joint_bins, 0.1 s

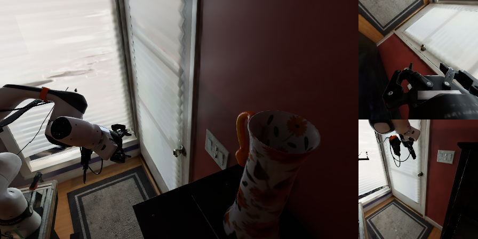R joints -18 -25 4 -135 49 132 -20, 544 -22 469, 56 41 -72, 16 80 58, 88. Camera 551 -798 1178, 20 77 -60, 97 -25 1

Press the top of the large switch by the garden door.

123 142 136 139 149 134 122 255
